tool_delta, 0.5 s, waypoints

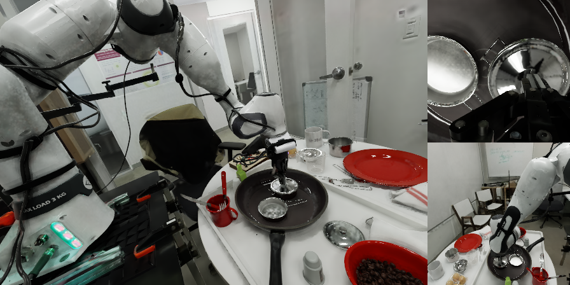R 155 440 566, 2 100 0, 64 -2 77, 2. Camera 506, -10 35 93, 96 26 0

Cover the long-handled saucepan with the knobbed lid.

R501498499500500501524
